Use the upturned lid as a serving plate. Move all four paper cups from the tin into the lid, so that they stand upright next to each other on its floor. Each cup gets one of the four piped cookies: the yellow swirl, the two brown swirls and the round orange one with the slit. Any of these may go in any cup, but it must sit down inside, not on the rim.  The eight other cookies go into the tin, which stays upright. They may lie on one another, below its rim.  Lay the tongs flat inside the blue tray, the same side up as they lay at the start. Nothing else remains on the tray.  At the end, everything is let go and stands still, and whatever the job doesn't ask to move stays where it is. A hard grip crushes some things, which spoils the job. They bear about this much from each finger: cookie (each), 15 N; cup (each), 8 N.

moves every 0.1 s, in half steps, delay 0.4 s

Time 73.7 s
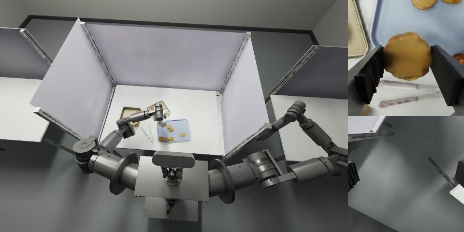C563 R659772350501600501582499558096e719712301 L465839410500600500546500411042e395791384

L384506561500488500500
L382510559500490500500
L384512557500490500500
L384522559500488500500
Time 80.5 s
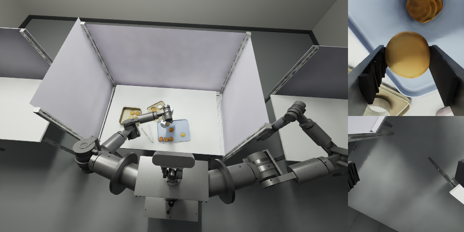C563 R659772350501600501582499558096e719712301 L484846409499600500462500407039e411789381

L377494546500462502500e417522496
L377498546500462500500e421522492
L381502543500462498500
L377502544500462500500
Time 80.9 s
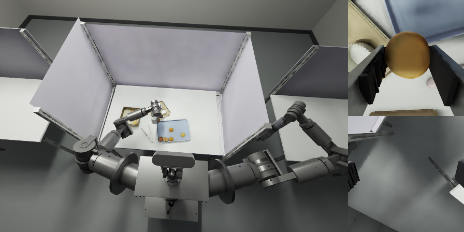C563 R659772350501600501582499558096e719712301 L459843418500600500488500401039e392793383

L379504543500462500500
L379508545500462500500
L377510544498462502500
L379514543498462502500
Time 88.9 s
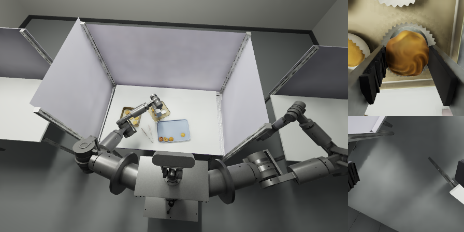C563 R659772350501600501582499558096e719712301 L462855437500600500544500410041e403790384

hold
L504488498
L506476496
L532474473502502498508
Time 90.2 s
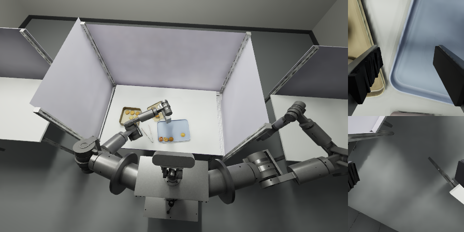C563 R659772350501600501582499558096e719712301 L490848415500600500539500408050e421788376

L592506423500504500500
L581508432498504500500
L556506452
L534506471
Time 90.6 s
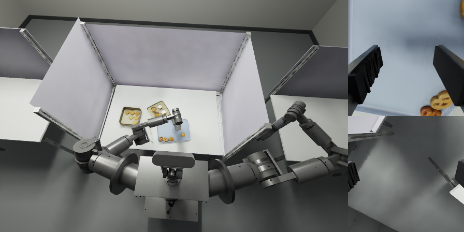C563 R659772350501600501582499558096e719712301 L511848397500600500536500407050e438785367

L515506487e508488499
L502500496e497494510
L496500506
hold
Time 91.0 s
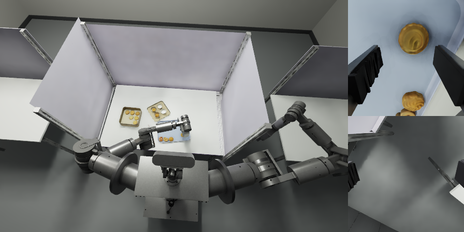C563 R659772350501600501582499558096e719712301 L525850386500600499534499406050e449780359

hold
hold
hold
L500514500
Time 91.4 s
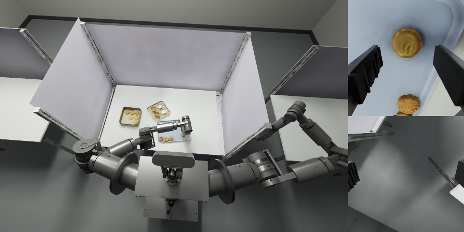C563 R659772350501600501582499558096e719712301 L525850386500600499534500406050e450779358

L498528500
L498538500
L498542500
L498530498e498500502
L500518500e497494508
L498508506502500502486
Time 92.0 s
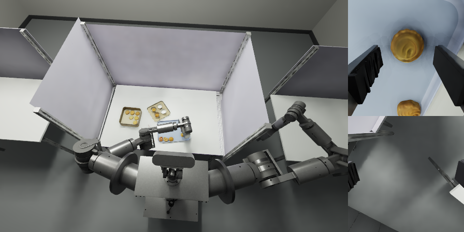C563 R659772350501600501582499558096e719712301 L525856386500600500534500406050e450779357

L498502502502500500486
L500500500
hold
L500490500
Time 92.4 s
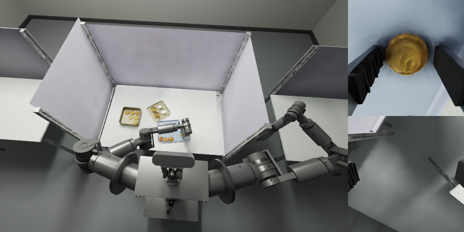C563 R659772350501600501582499558096e719712301 L525860386500600500534500406041e450780357

L500480500e494484523
L500462500e490476531
L496446506
L500460504
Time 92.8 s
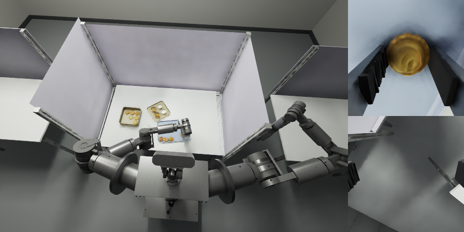C563 R659772350501600501582499558096e719712301 L525859386500600500534500406039e449779359

L502474502
L500488500
hold
Le500492506
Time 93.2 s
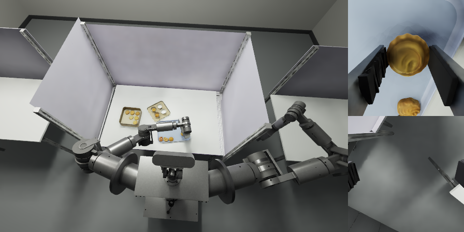C563 R659772350501600501582499558096e719712301 L525851386500600500534500406039e448776363

Le500492506
hold
hold
hold
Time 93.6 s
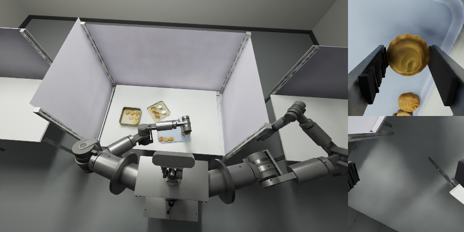C563 R659772350501600501582499558096e719712301 L525849385500600500534500406039e448775364

hold
hold
hold
hold
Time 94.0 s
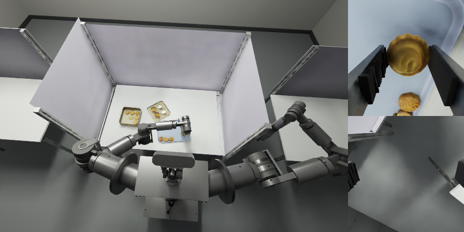C563 R659772350501600501582499558096e719712301 L525849386500600500534500406039e447775364

L491496513
L480490526
L456490556502494500500
L438490581502490498500
L427494596502488498500
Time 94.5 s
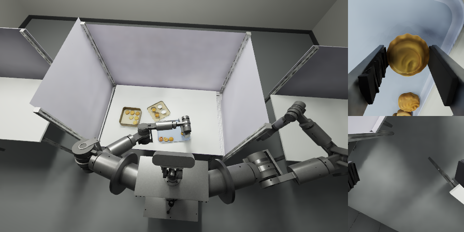C563 R659772350501600501582499558096e719712301 L523849388500600500534500406039e444775367

L420496602504486498500
L416498605504486498500
L418500603502488498500
L420502602502488498500
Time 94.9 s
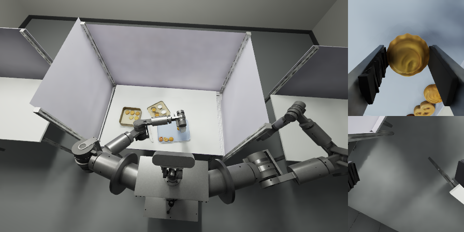C563 R659772350501600501582499558096e719712301 L512847402501600501540501408039e435775375

L418504603504486498500
L421510598504486498500
L425516594502488498500
L449524564502492498500
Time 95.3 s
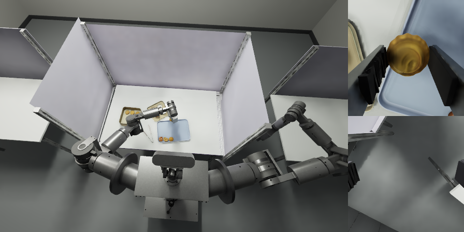C563 R659772350501600501582499558096e719712301 L494847425503600504548502413039e422776384

L469530539
L487526517
L498518504
L500510500500498500505
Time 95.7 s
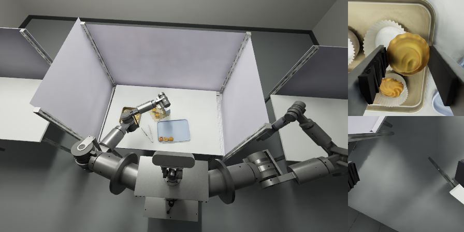C563 R659772350501600501582499558096e719712301 L479851445505600507556503417039e414775388

L500502498500498500505
hold
hold
hold
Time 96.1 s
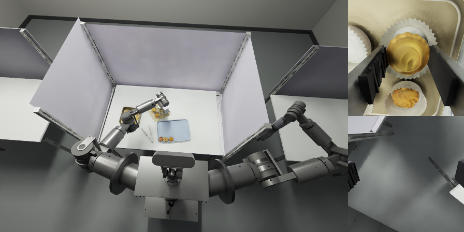C563 R659772350501600501582499558096e719712301 L477854447504600507557503418041e414775388

hold
L502488496
L501476490
L513474455498490500508
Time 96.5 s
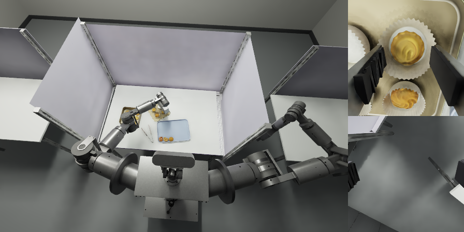C563 R659772350501600501582499558096e719712301 L478854447504600507557503418043e414776388

L524476422496482500508
L532484397496478500500
L539492381496474500500
L540498375496474500500
L540500373496472500500e527552454
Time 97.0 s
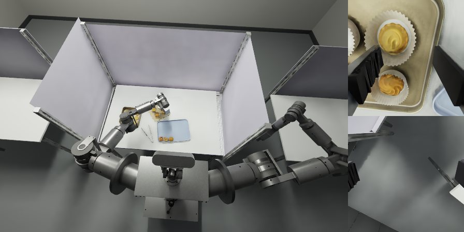C563 R659772350501600501582499558096e719712301 L480849437503600505563502422051e412778387

L542502374496472500500e536554447
L544504370494474500500
L539508381496478500500
L538512391496480500500
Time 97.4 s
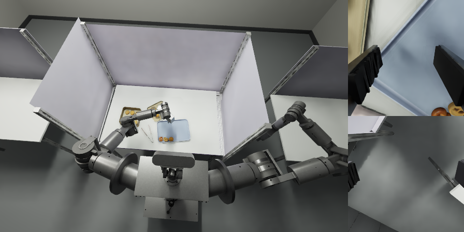C563 R659772350501600501582499558096e719712301 L488848410501600504579501438051e413787381

L526512424496486500500
L515510455
L506504477
L502500494
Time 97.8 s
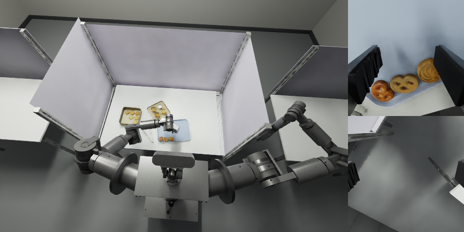C563 R659772350501600501582499558096e719712301 L497849384500600500589500455051e420795372

hold
hold
hold
L498514498
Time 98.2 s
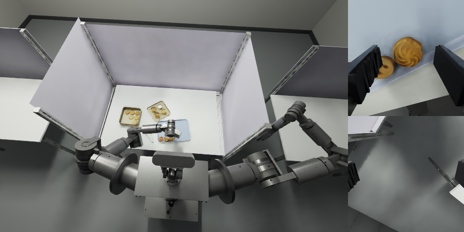C563 R659772350501600501582499558096e719712301 L499850378500600500590499457051e422798367

L498530496
L498538496
L498542496
L498532498
L498518498
L496508496
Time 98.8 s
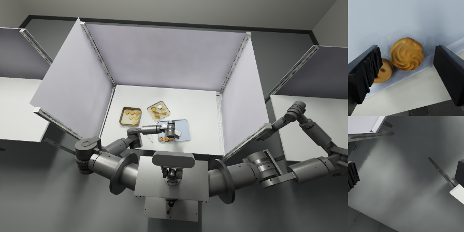C563 R659772350501600501582499558096e719712301 L499856377501600500590499457051e422799366

L495502492
L498500496500498502487
L500500500500498502487
hold
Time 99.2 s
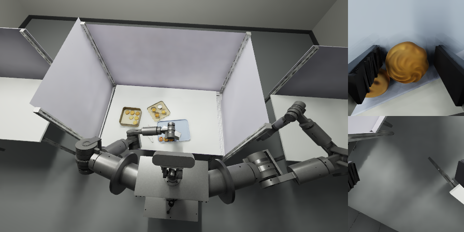C563 R659772350501600501582499558096e719712301 L498860377501600500590499456051e421801365

hold
L500490500
L500480500
L502462500
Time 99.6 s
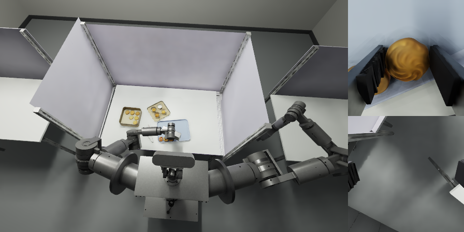C563 R659772350501600501582499558096e719712301 L498860376500600500590500457041e421801365

L502448500
L502458500
L502474500
L500488500
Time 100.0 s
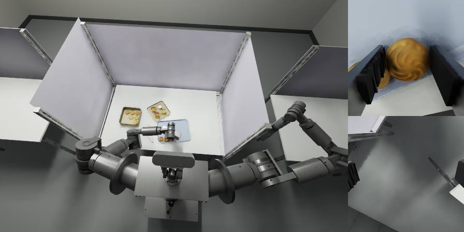C563 R659772350501600501582499558096e719712301 L497856376499600500590501457041e421800365

hold
hold
hold
L495496516
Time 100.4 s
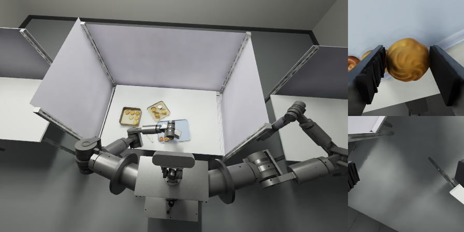C563 R659772350501600501582499558096e719712301 L498849376500600500590500457041e423798367

L490492531
L479490566504500498500
L467490597506500496500
L459492614506500498500
L457494622506500498500
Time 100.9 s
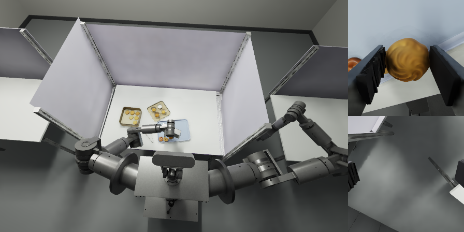C563 R659772350501600501582499558096e719712301 L497848379500600500590500457041e421797369

L457496624506500498500
L455498624506500498500
L455498624506498498500e480480524
L455500624506498498500e488478521
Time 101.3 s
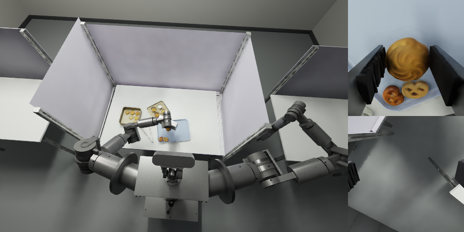C563 R659772350501600501582499558096e719712301 L489847403503600504590499457041e414793377

L459504620506500496500
L455504624506500498500
L455510620506498500500
L463512613506500498500
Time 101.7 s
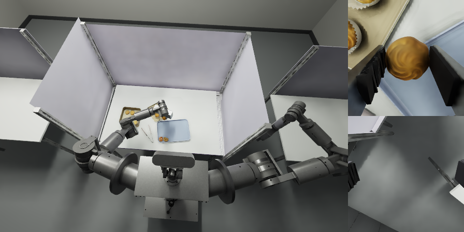C563 R659772350501600501582499558096e719712301 L480847430505600508590499457040e409786384

L474520578
L485524545502500500500
L496522520
L500518506
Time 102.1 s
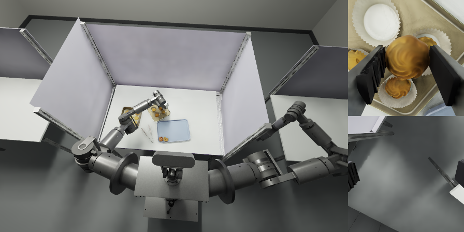C563 R659772350501600501582499558096e719712301 L470849457507599513590499456040e410779388

L500510502500500500505
L500500498500500500505
hold
hold
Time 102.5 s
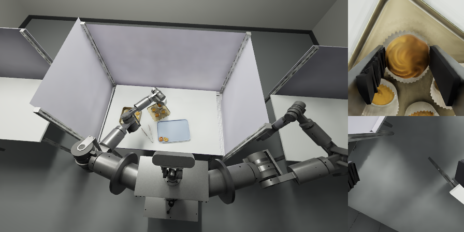C563 R659772350501600501582499558096e719712301 L469854463508599514590499457042e415775388

hold
hold
L502488494
L501476488
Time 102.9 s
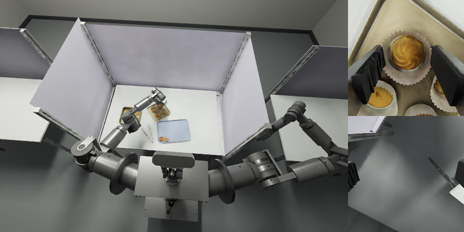C563 R659772350501600501582499558096e719712301 L469854463508599514590499457045e415775388

L508476451498504502511
L516480417496506502511
L522488394496508502500
L525492376494508504500
L526496372494508504500
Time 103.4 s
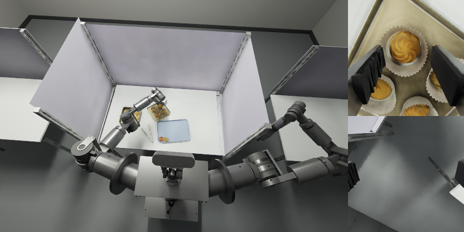C563 R659772350501600501582499558096e719712301 L470850458507599513590500456053e411778388

L528498373494510502500
L528502371494510502500e515552457
L528504369494510504500e526552450
L534504367492510503500
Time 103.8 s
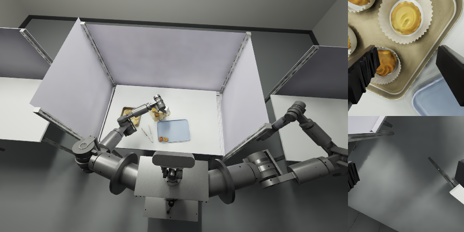C563 R659772350501600501582499558096e719712301 L475848432504600509587501451056e405788384

L532504369492510503500
L527508378494510502500
L525510386496508502500
L518510420496506502500
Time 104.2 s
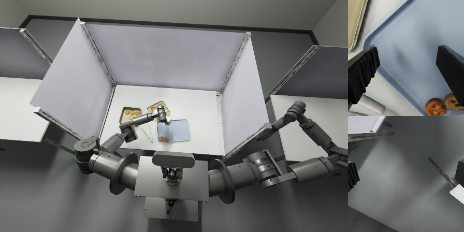C563 R659772350501600501582499558096e719712301 L482848399502600503583500444056e409799374

L512510453
L506506479e508514479
L502502496e505508488
hold
